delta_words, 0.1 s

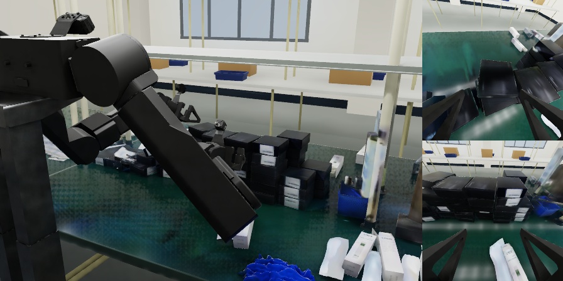R 56 417 1110, 48 38 79, 86 -3 -50, 99. L -82 370 1408, 71 54 45, 62 -16 -77, 99. Camera 627, 0 31 95, 100 0 0

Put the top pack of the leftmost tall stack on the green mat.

R right 0 L right 9 down 21 away 4 tipnear 1 ccw 2 tipleft 1 open 1
